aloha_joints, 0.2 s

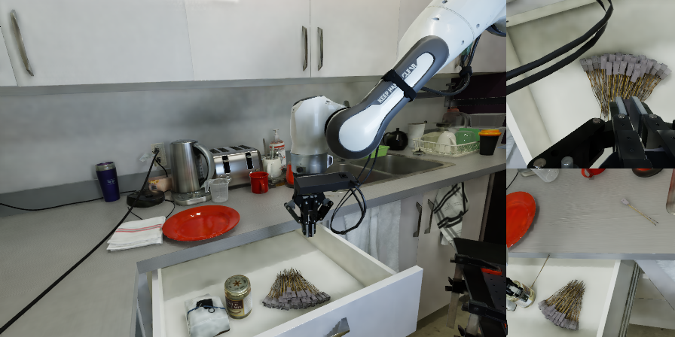R joints 1 15 12 -122 -4 137 68, 560 134 51, 0 2 -100, 78 62 1, 11. Camera 368 707 383, 51 -83 -24, -86 -51 -7
[0.022, 0.264, 0.213, -2.125, -0.078, 2.394, 1.194, 0.12]

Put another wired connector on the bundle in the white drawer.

[0.072, 0.453, 0.176, -2.108, -0.157, 2.557, 1.307, 0.00]
